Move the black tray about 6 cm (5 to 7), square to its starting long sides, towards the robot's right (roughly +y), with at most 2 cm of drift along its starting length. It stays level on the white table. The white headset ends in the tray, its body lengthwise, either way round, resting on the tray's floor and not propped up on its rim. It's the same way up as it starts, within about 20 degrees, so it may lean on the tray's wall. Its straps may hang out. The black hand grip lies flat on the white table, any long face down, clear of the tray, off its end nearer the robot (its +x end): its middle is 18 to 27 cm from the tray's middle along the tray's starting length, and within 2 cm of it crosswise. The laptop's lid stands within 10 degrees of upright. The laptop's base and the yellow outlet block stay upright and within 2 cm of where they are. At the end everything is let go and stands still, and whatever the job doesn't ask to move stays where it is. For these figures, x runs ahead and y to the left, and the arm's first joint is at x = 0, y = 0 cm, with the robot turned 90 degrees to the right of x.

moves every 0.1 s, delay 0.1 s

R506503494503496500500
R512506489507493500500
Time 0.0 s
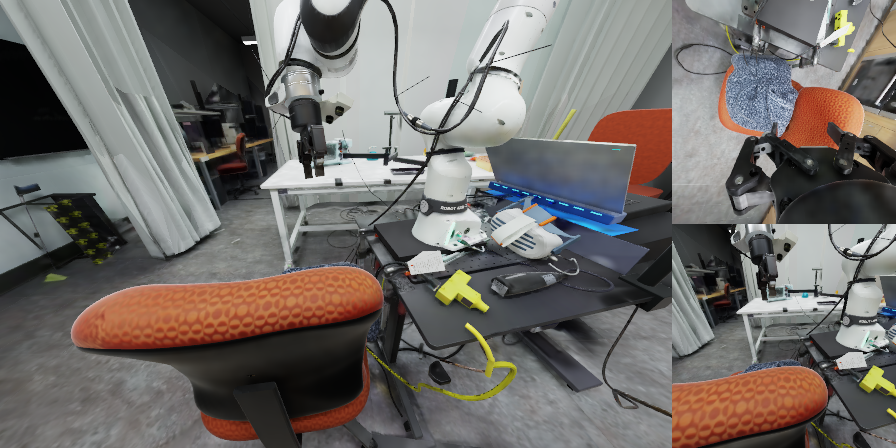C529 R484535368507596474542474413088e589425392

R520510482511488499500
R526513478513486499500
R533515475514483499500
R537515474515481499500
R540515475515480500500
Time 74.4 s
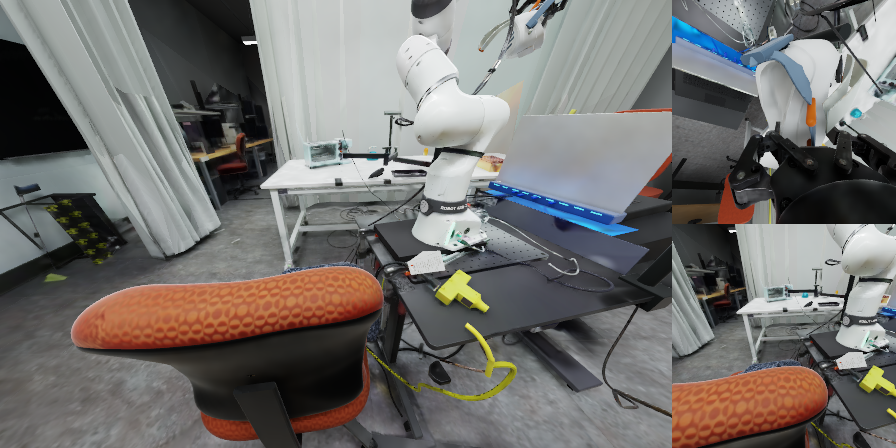C529 R666442474502594533435476572078e571444437

R487496516497497502490
R487498515498496502490
R485498517497496502490
R487498515497497501490
R490498511498498501490
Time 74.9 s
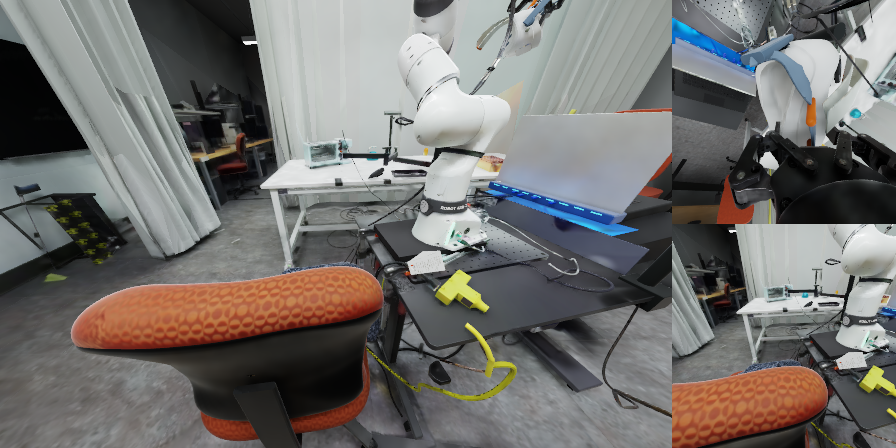C529 R665441476501595532435476572078e572443437

R495499506
hold
R502501498
R502502498
R501501499
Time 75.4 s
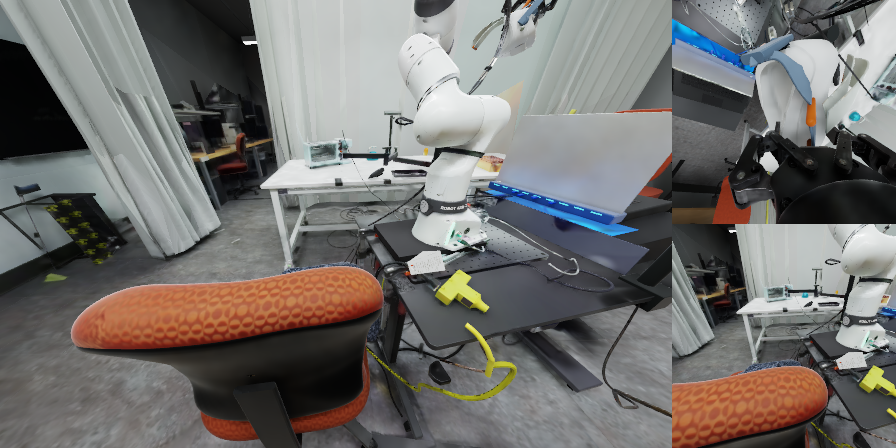C529 R663440479500595530434477572078e573443437

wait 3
R501503502e498501501
R505508507499502499490e498502502
R512516516499506499490e498504504
R521525527498510499490e498506506
R529536537497514498490e497508509
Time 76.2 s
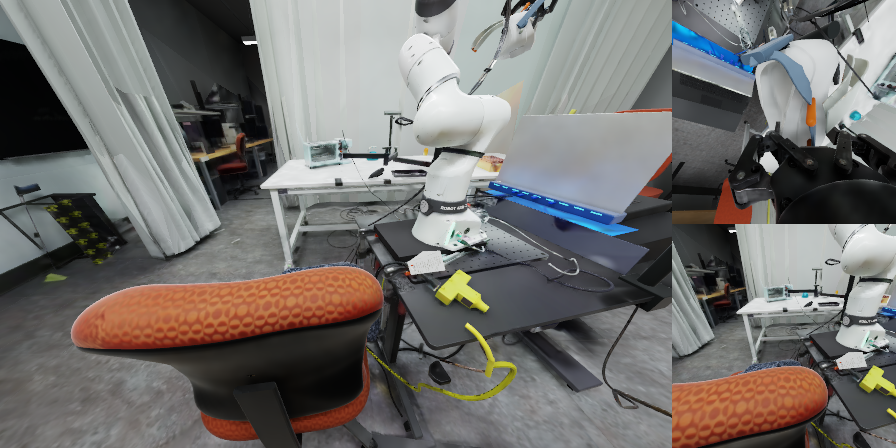C529 R664442481500595530436476573078e573444438

R533546546496518497490e496511511
R534555553495521496490e494513513
R532563559495523495490e492515515
R528570565496524494490e489518516
R523577570497525493490e487520517
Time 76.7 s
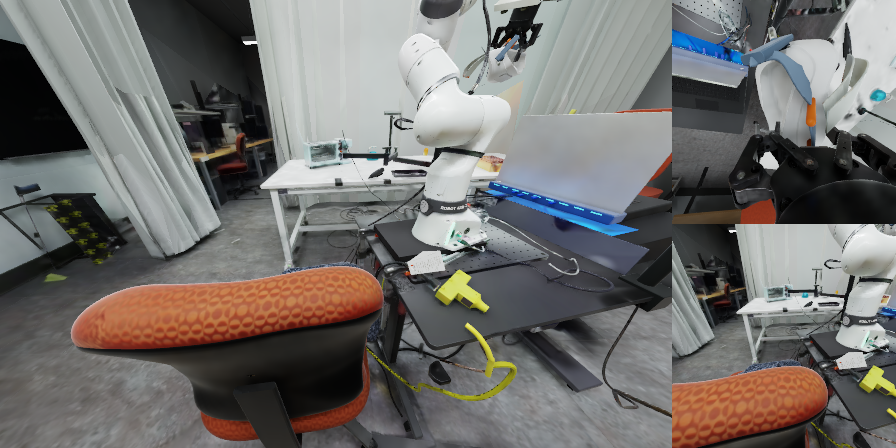C529 R675460503507596527453479586078e574447441

R516583573498525492490e485521518
R508588574500525492490e483522517
R498591575502524491490e482522516
R488592573504523492490e480522515
R477591570506521492490e479521513
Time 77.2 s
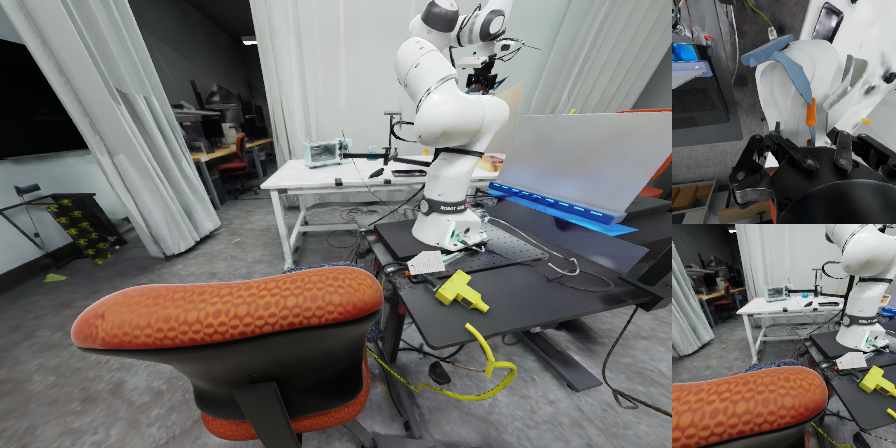C529 R677490537520594526478478595078e571455448

R468589566507519493490e479521511
R460586560509517494490e479519509
R453581553510515496490e479518508
R450576545510513497490e480516506
R449570536510511498490e481515504
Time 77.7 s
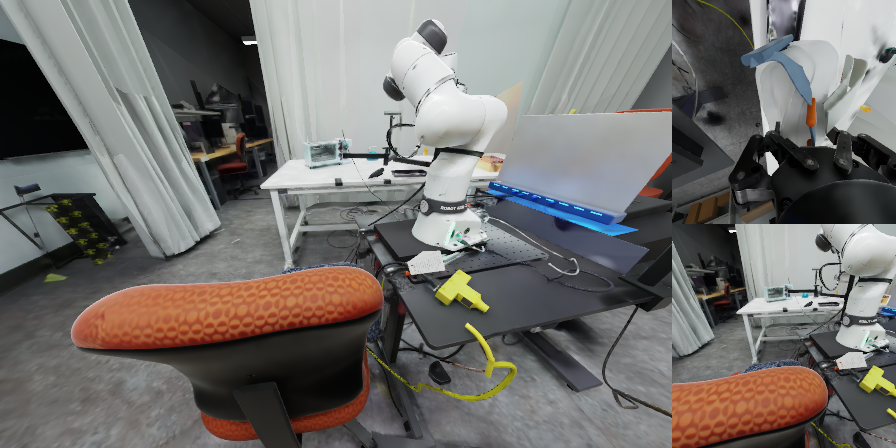C529 R656521570530589535497464593078e564463452

R452563527510510499490e483513503
R458556518508508499490e484511502
R467548509506507499490e487508501
R479540501504505499490e490506500
R495532493501504498490e493503500
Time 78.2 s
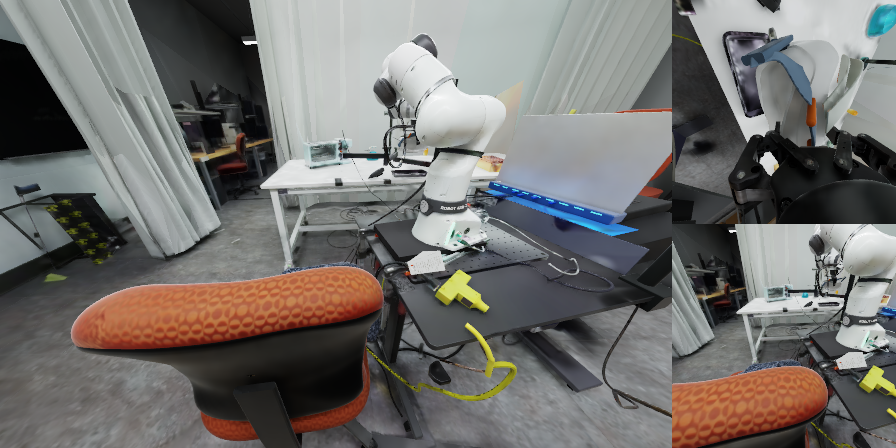C529 R630538588529583547508449586078e558468454

R509525486499503496490e496501500
R519520481497503495490
R523519480496502495490
R522519479496501495490
R522519479495501495490
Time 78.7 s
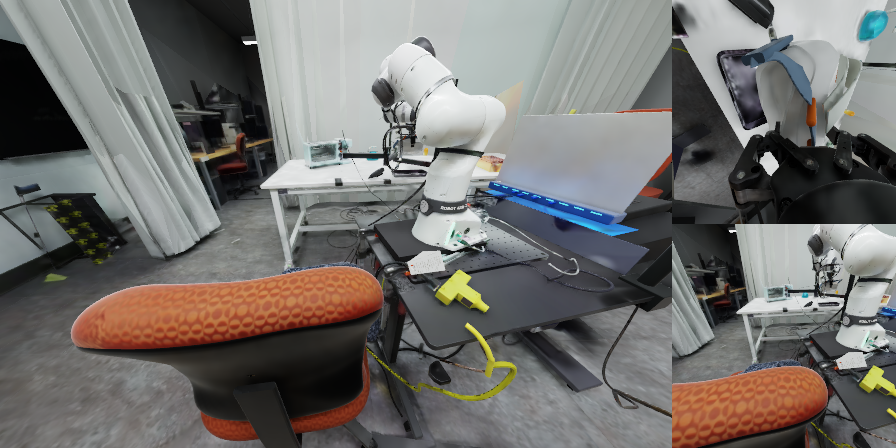C529 R625540591529582549511446583078e557469454

R521519479495501495490
R518518481496501496490
R513514486497501497490
R507508491
R501503496
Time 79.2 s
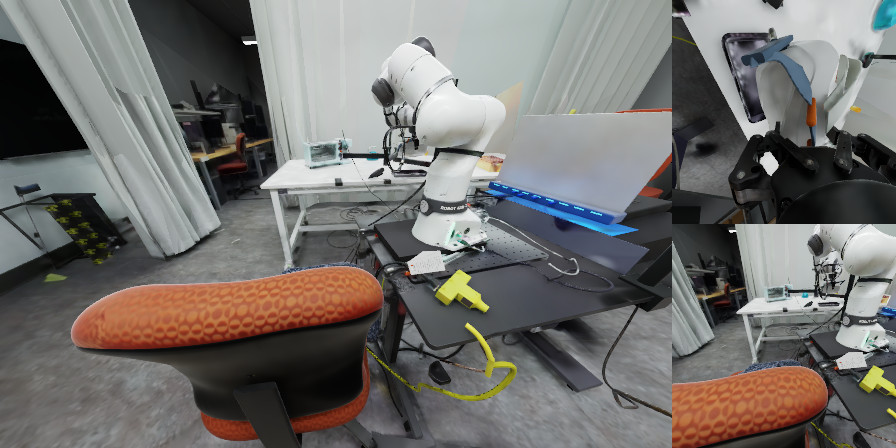C529 R631545586533582546511448585078e557469454

R498499500
R497498501
R498498501
hold
R501498500
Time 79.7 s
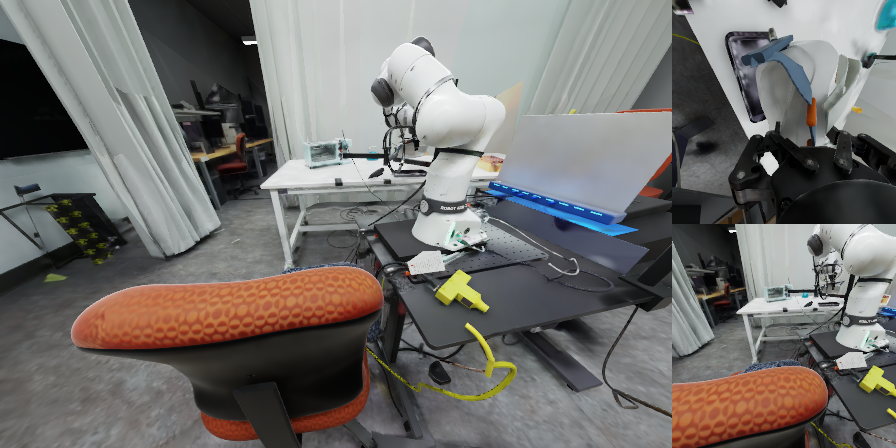C529 R630545585533582546510449585078e557469454

R502498500
R502498500
hold
hold
hold
hold
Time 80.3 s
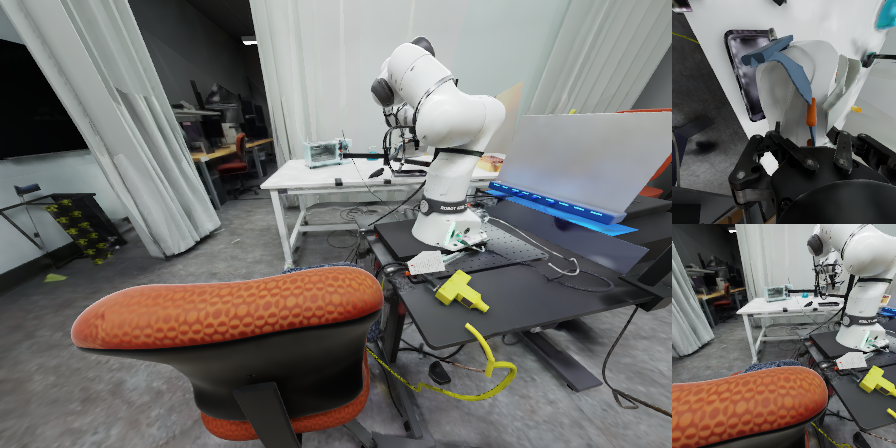C529 R631545585534582546509449585078e557469454

hold
R499513500
R499525500
R499536500
R501544502
R503547503
R505547504
R505535504
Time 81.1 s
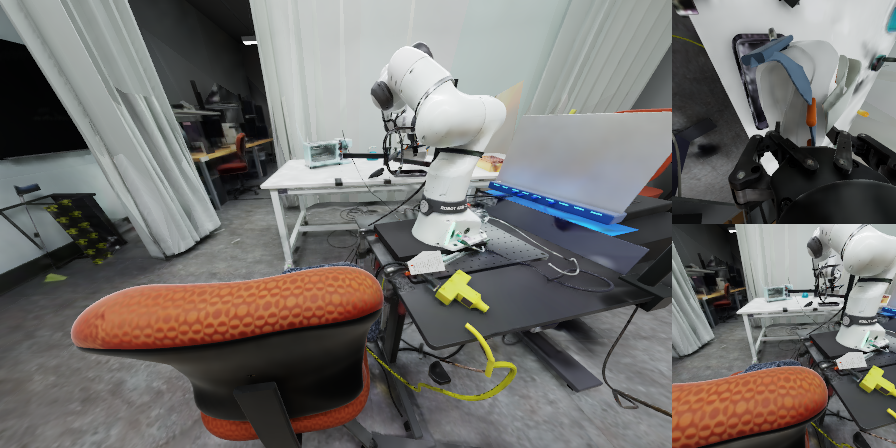C529 R629556584532583545510450586078e557472456

R505529505
R505526506
R504524507
R505524507
R505520508
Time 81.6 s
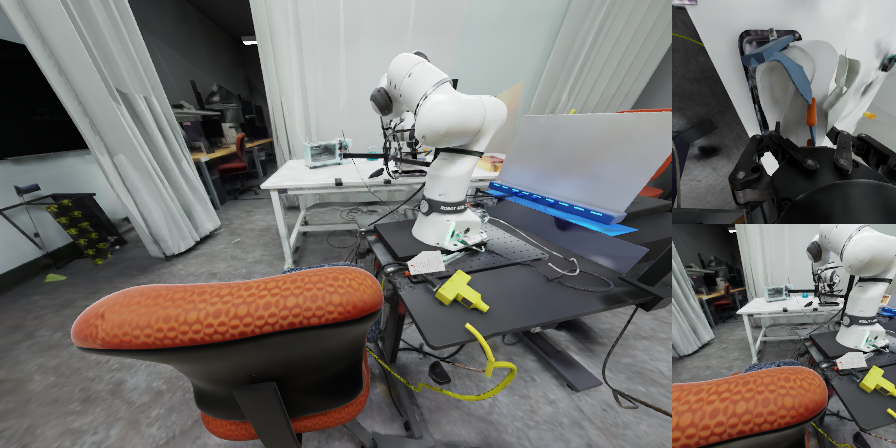C529 R629566583533583544510450586078e557476457

R505518508
R505517509
R505517509
R505515509
R505515508
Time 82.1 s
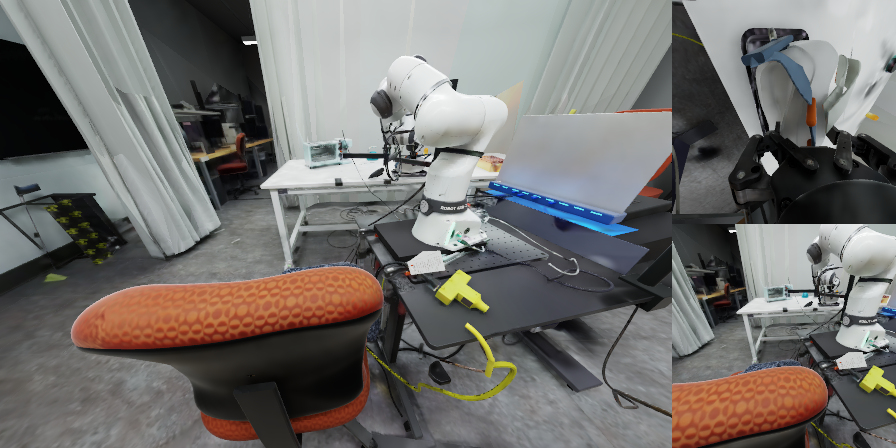C529 R629570583533583544510450586078e557479458

R505515508
R505516508
R506514508
R506512508
R506510508
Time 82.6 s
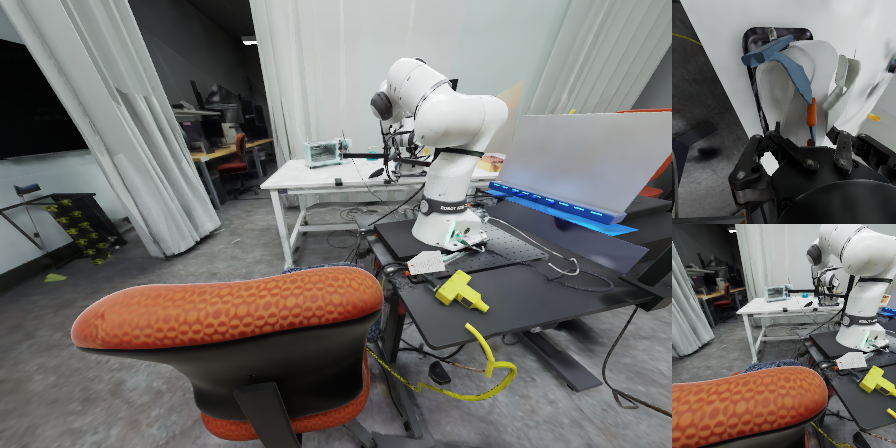C529 R629572583533583544510450586078e558480459

R505508507
R505508507
R505508506
R504506505
R502503503
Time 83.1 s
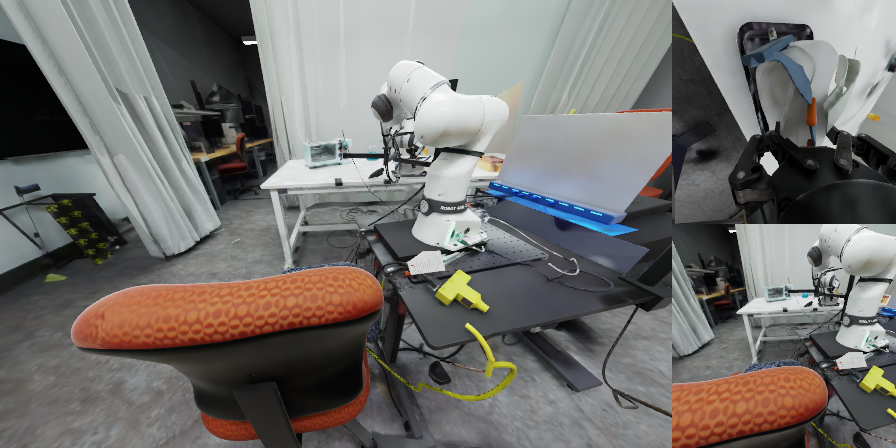C529 R630574585533583545510449586078e559482460

hold
R498499500
R498499499
R498499499
R499499498
R499499498
R499499498
R499499498
R499499498
R499499498
R499499498500499501514
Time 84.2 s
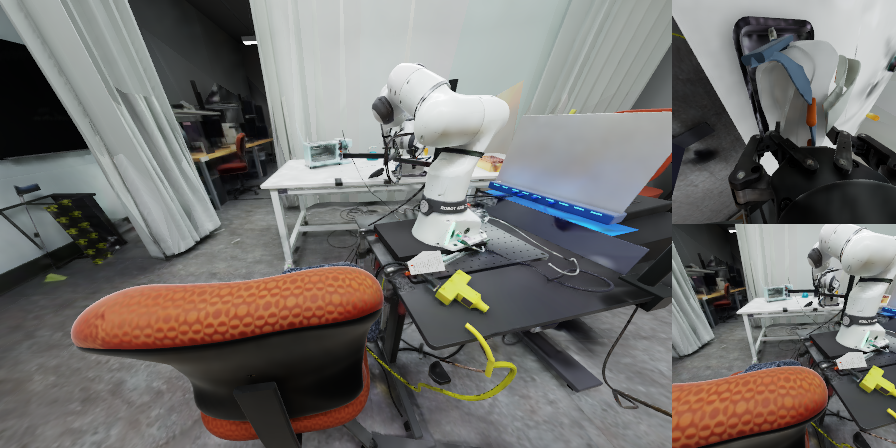C529 R631575586534582546509449585078e559483460

R499499498500499501510
R499499498500499501510
R499501497499500501505
R499505496
R500508494
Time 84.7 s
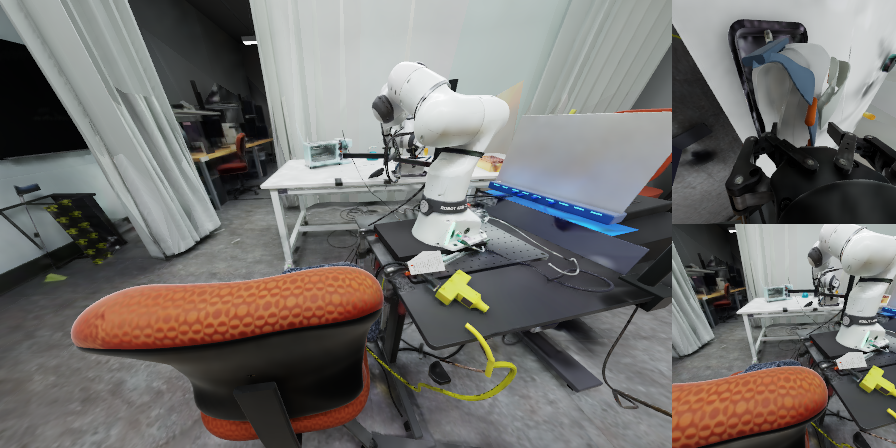C529 R631572587533582547509447584088e559483460

R500508495
R500506496
R500504497
R500503498
hold
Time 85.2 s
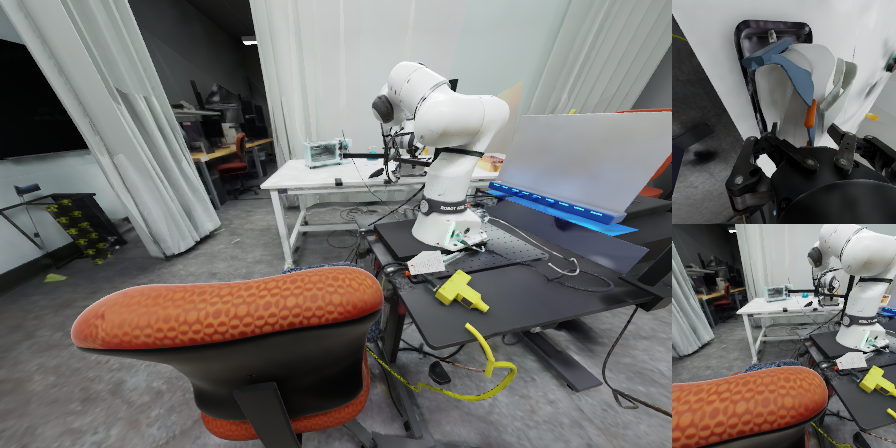C529 R630574585533582546510448585088e559482460

R499497498
R498494496
R496487492
R493481489
R490474484
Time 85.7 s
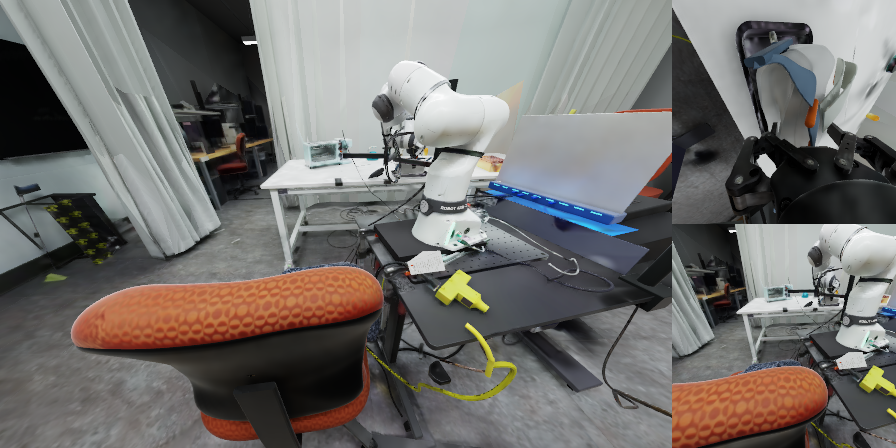C529 R630573585532583546510449585088e559481460

R488469481
R487460477
R486454475
R487443474
R487435474
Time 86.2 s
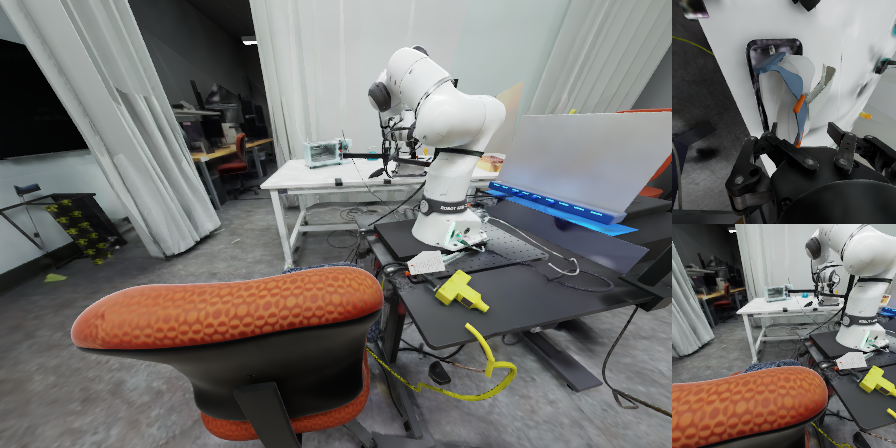C529 R626561581532582547509448585088e554472454

R490429477
R491426480
R494446486
R497468491
R499486495
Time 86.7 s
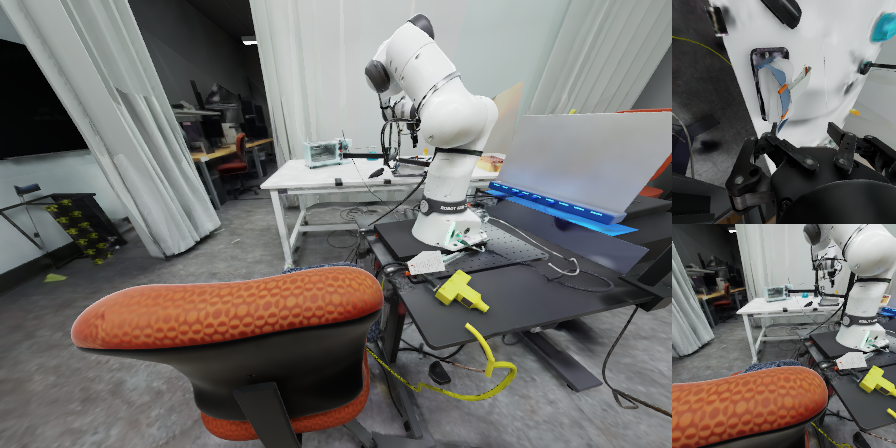C529 R622539575531583546508449586088e550459445

R501494498501502498500
R501494500501502498500
R500492502502502498500
R500491503502502498500
R501492503502502498500
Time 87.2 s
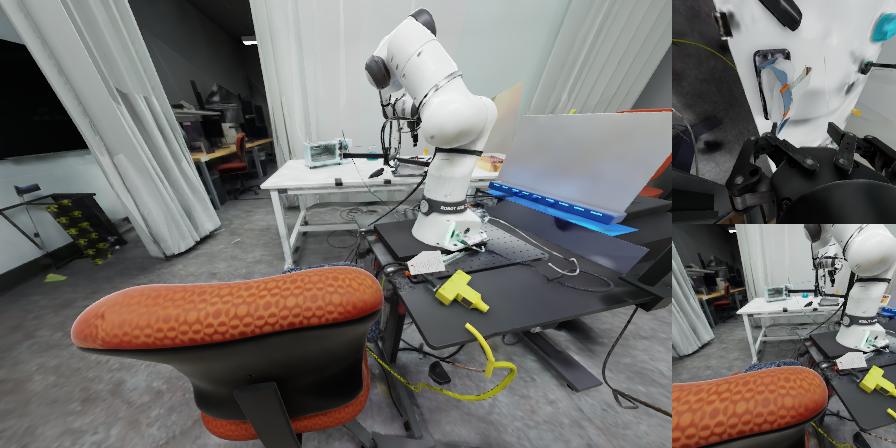C529 R622538573531584545509450586088e550457443

R502495502
R503498502
R503500501
R503501501
R502501501
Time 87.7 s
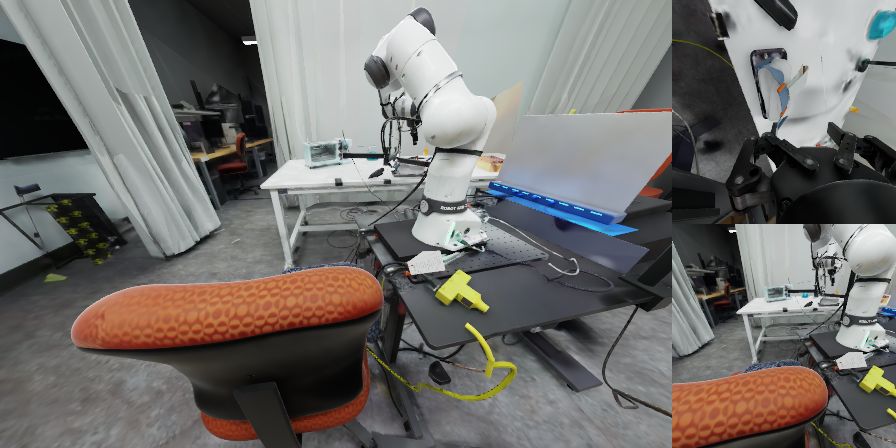C529 R622536574532583546510449585088e549456443

hold
hold
hold
hold
hold
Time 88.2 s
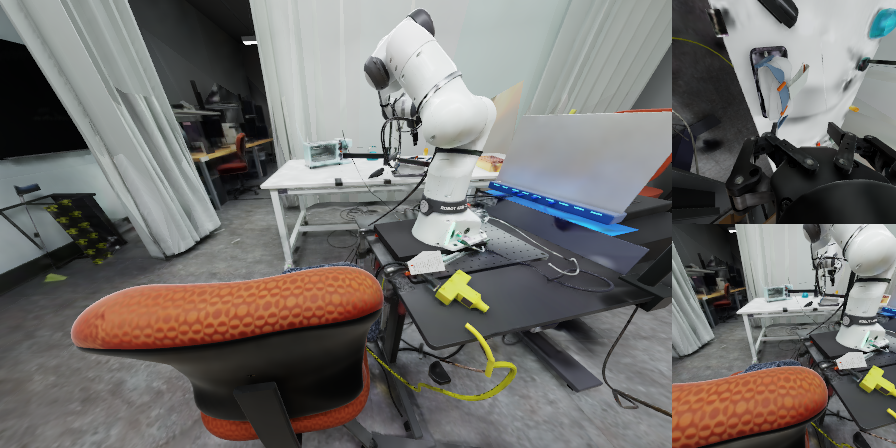C529 R623536574533582546510449585088e549457443

hold
hold
hold
hold
hold
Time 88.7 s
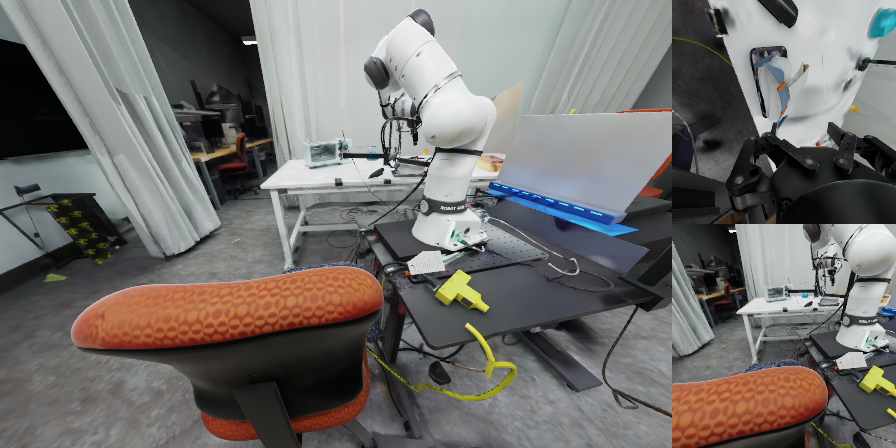C529 R623536574533582546510449585088e549457443

hold
hold
hold
hold
hold
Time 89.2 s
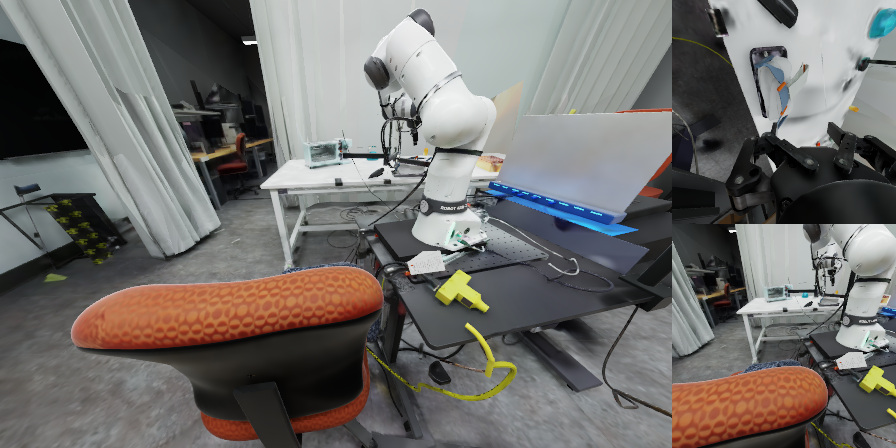C529 R622536574533582546509449585088e549457443

done
